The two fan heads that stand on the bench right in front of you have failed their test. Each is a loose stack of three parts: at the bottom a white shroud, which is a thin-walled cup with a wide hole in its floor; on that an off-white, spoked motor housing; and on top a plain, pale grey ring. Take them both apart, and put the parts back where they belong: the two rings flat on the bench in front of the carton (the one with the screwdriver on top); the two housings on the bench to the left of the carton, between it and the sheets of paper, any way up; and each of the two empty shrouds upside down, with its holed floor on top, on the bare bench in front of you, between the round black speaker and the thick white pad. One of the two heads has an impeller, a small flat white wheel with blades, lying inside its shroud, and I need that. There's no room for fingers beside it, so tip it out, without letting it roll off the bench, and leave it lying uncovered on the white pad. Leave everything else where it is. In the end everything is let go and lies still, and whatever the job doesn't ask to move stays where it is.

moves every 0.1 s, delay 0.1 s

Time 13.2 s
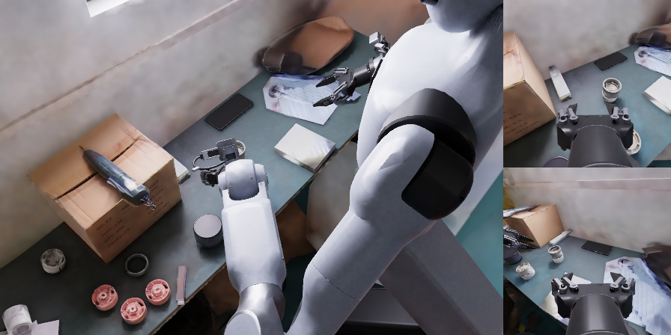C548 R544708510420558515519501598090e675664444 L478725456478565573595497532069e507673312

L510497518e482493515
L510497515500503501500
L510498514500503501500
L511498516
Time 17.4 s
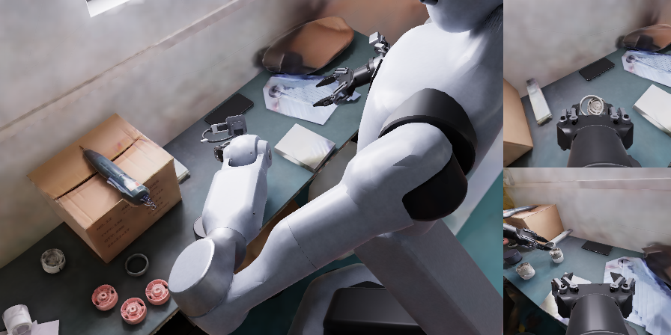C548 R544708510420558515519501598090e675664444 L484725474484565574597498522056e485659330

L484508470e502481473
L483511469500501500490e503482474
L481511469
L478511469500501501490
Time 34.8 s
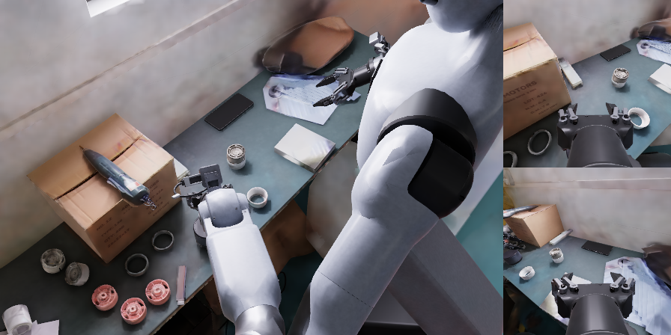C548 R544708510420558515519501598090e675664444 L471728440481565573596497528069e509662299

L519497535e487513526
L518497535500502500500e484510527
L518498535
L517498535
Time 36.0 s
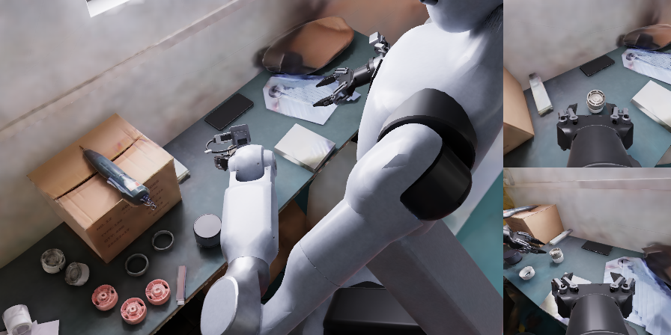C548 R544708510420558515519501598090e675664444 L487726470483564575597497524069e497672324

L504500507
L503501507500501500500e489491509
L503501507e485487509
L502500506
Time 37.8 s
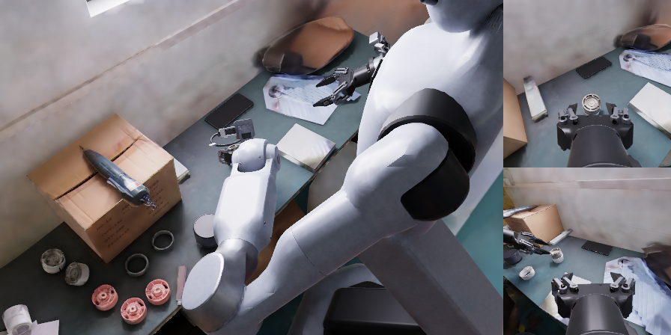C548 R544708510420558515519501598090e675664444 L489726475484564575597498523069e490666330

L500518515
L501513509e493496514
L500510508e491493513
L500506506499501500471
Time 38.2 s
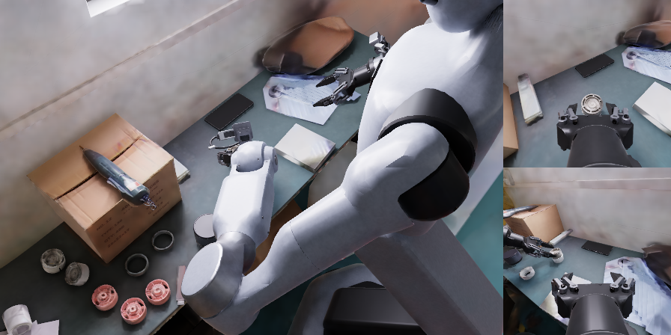C548 R544708510420558515519501598090e675664444 L488732479484564575597497524069e489667335

L501503503499501500471
L502501502500501500479
L502500502500501500489
L502484500500500500489
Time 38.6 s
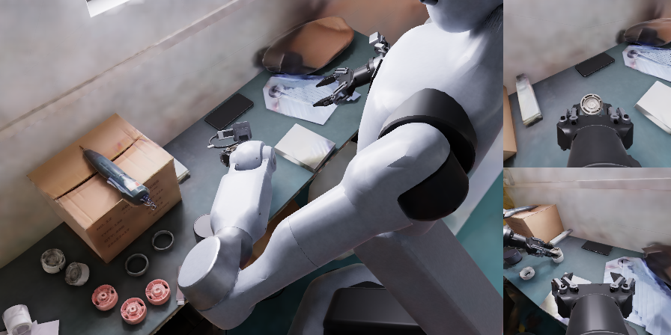C548 R544708510420558515519501598090e675664444 L488734480484565574597498523052e487666337

L502468498500500500489
L502472501e492486498
L501487502e494491500
L502499500
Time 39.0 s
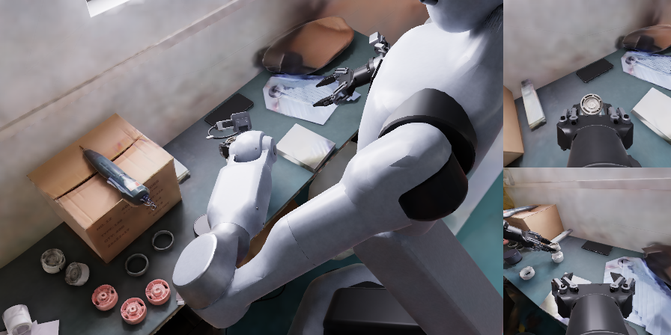C548 R544708510420558515519501598090e675664444 L488726480484565574597498523052e486663336

L502499500
L503499501
L503499501
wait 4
L494499487500499500490
L488498473500498500490
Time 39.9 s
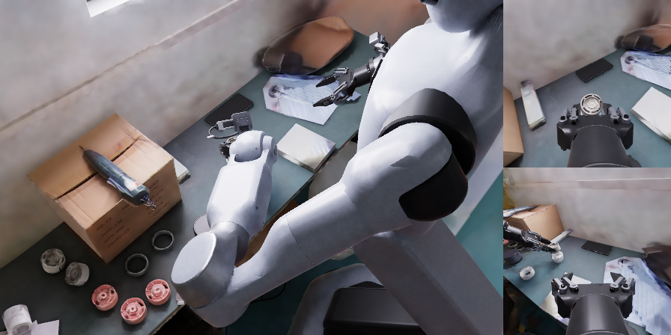C548 R544708510420558515519501598090e675664444 L488726479484565574597498523052e485662335

L483498465500497500490
L485497466500497499490
L486497466500497500490
L486497466500496500490e505481469
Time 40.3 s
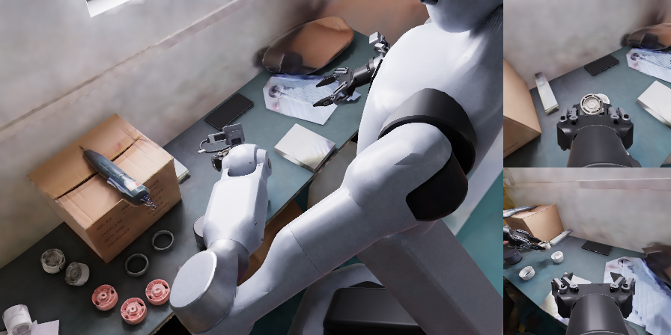C548 R544708510420558515519501598090e675664444 L482725466481565574596497527052e487657323

L487498465500496500490e506481470
L486499465500497500490
L486499465500497500490
L485500465500497499490
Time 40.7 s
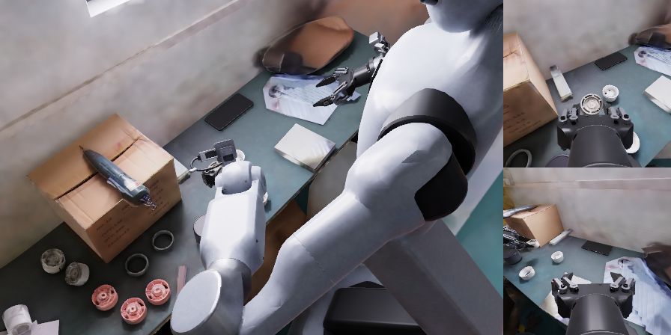C548 R544708510420558515519501598090e675664444 L477724453478565573595497531052e490650311

L485501466500497499490
L483501465500496500490
L483501466500496500490
L482502466500496500490
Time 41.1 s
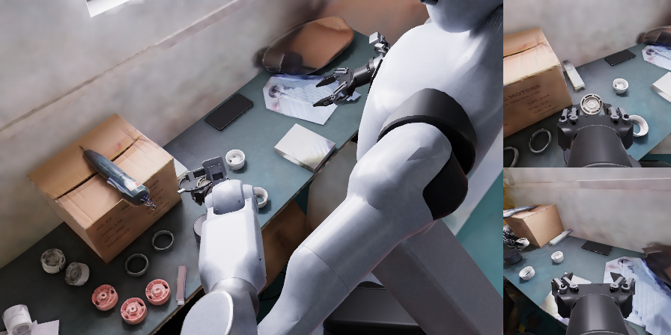C548 R544708510420558515519501598090e675664444 L470724439475565572593496536052e495644301

L481502468500496500490
L479504468499496500490e516491481
L475505468499496500490e516492483
L473504468500496500490
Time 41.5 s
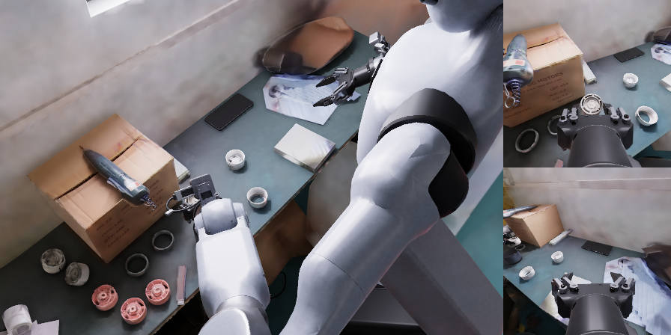C548 R544708510420558515519501598090e675664444 L465725429473565571592496539052e500639294

L472504469500495500490
L471505469499495500490
L471504471499496500490
L468504472500495500490
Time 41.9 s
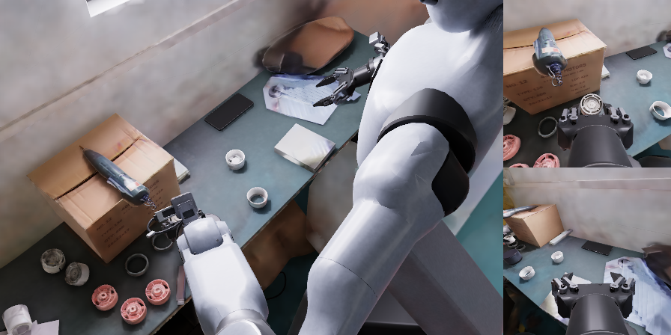C548 R544708510420558515519501598090e675664444 L454727416469565569589495544052e504635289

L467503473500495500490
L467504473499495500490
L465504474499495501490
L465503475500496501490e505504497
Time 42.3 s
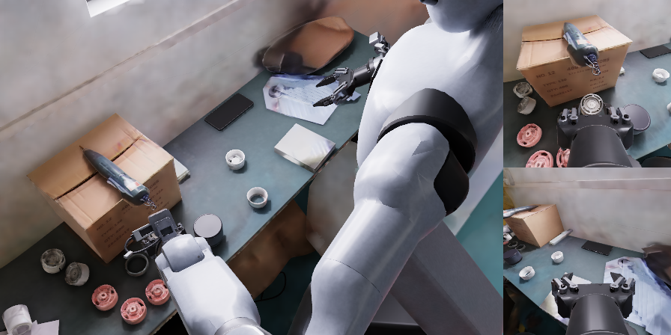C548 R544708510420558515519501598090e675664444 L444728408466566567587495549052e505633287

L465503475500496500490e504505498
L464505474500495500490
L465505476500495500490
L466505478500495500490
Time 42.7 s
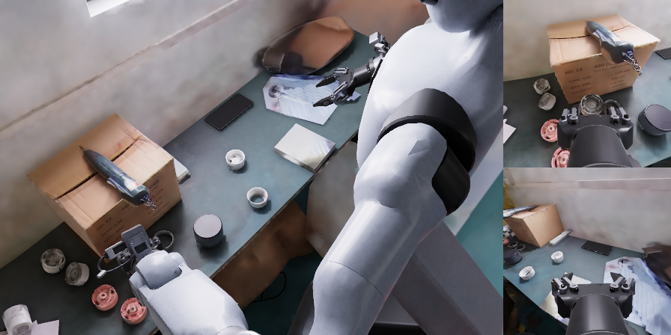C548 R544708510420558515519501598090e675664444 L432729399463566566585495553052e507634287

L465503479500495500490
L464503479500495500490
L464503479500495501490
L464503479499494501490
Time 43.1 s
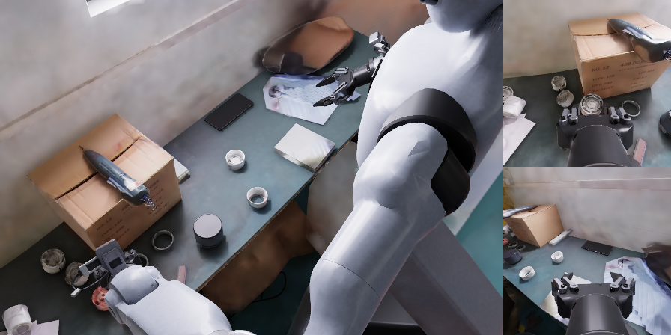C548 R544708510420558515519501598090e675664444 L418732390459566563581494559052e505636289

L464503480500494500490
L464503481500495500490e496514508
L463506480500494500490e496516509
L464508481500493500490
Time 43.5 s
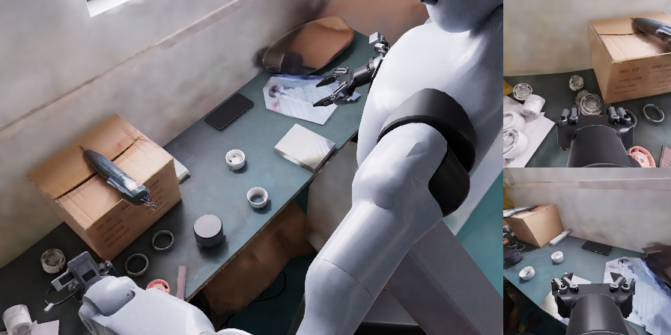C548 R544708510420558515519501598090e675664444 L404733383455566560577494564052e503640292

L466510482500493499490
L466513488500493500490
L468516494500493500490
L475516498500494500490
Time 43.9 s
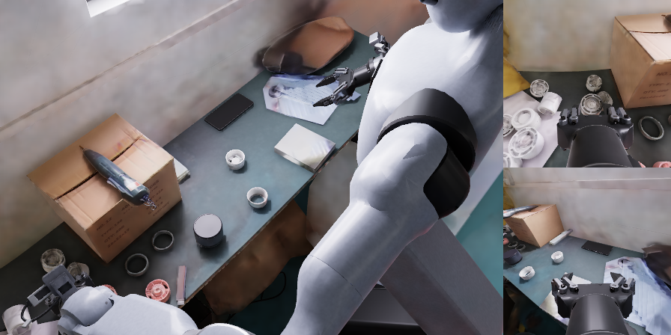C548 R544708510420558515519501598090e675664444 L392738378450567556570494571052e499645297

L479512497500495500490
L486506496
L489505499
L490506501500498500490
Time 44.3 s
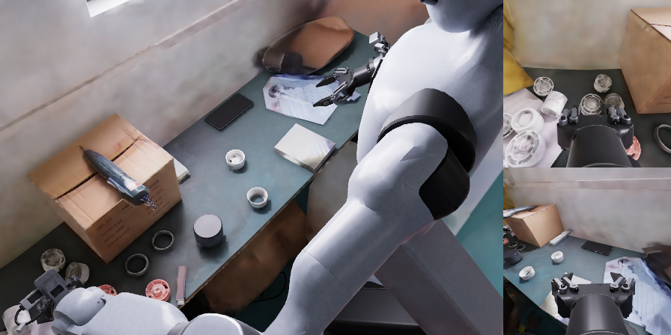C548 R544708510420558515519501598090e675664444 L386743378448567553567493574052e496650302

L491507503
L493506502e499510508
L494505500e500508506
L496505499
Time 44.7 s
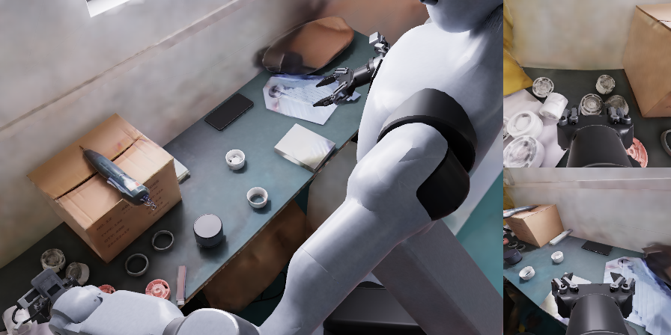C548 R544708510420558515519501598090e675664444 L383746380447567552566493575052e495652306

L498506499
L499506499
L500506499
L500504498500499500514
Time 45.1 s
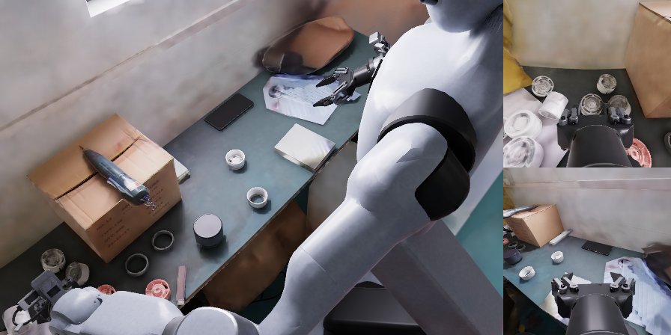C548 R544708510420558515519501598090e675664444 L382747380447567552566493575052e495654307

L500501499500499500512
L500500500500500500510
hold
hold
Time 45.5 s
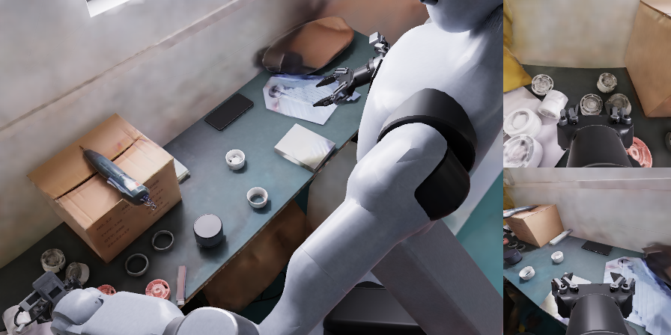C548 R544708510420558515519501598090e675664444 L383748380447567552565493575063e495654307

L499500498
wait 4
L506487493
L513475486
L523474495501501501500
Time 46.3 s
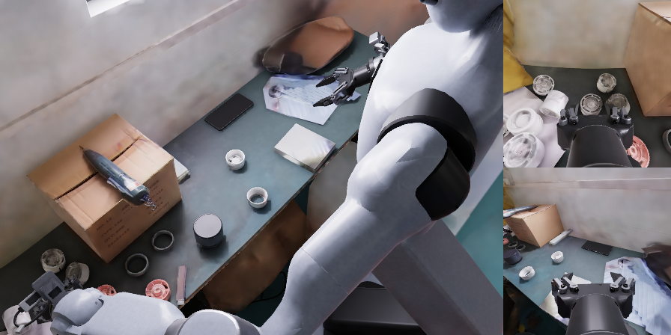C548 R544708510420558515519501598090e675664444 L383747379447567552565493575063e495653306

L532482511502503501500
L537488522503504500500
L535488519502504501500
L535489518502504501500
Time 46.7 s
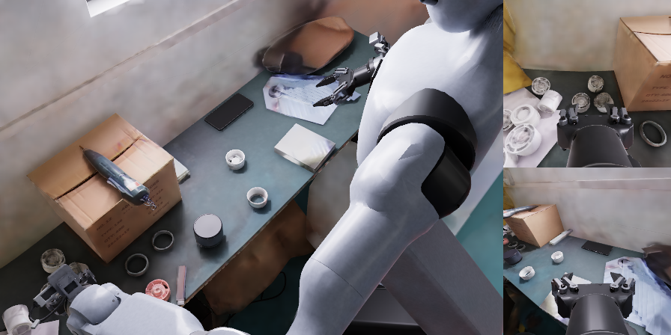C548 R544708510420558515519501598090e675664444 L394738379447565554567493574063e502646295

L536491519503504501500e515496486
L536492519503504501506e515498487
L536494519503504501506
L536494519502504501505
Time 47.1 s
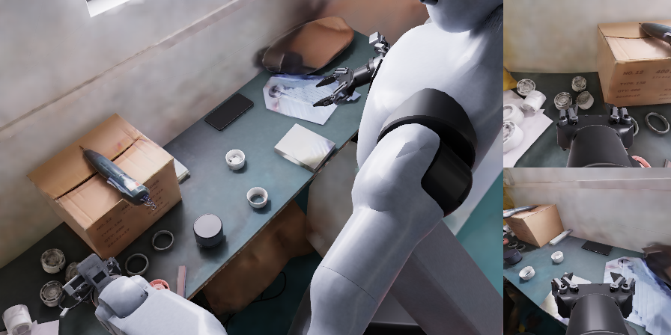C548 R544708510420558515519501598090e675664444 L407734386448562559571492570066e507644290

L536496519502504501500
L537496520503504501500
L537499518503504501500
L537499518502504501500
